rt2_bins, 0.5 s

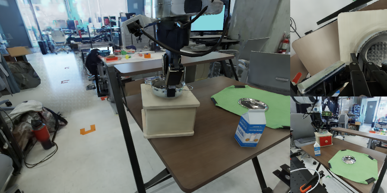R 574 273 137, -1 0 -100, 94 -34 -1, 8. Camera 270 452 300, 84 -30 -46, -35 -94 -2

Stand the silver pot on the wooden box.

0 128 128 128 127 129 128 153
